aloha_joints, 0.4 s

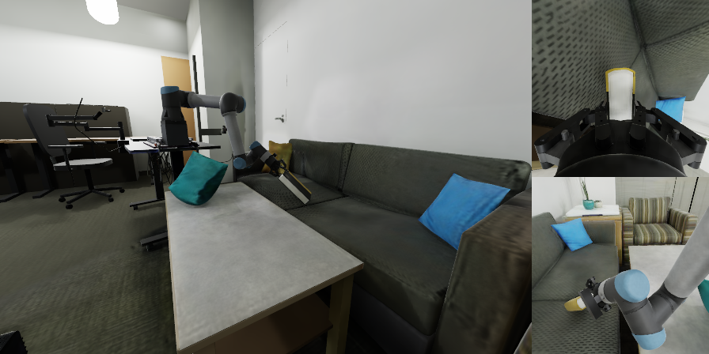R joints -148 6 69 -214 -88 -92, 578 529 115, 61 43 -67, 55 38 75, 44. Camera 1516 -378 422, -76 60 -24, 62 78 0
[-2.585, 0.110, 1.209, -3.731, -1.533, -1.608, 0.52]

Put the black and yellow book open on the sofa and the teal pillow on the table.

[-2.585, 0.111, 1.207, -3.731, -1.533, -1.608, 0.99]
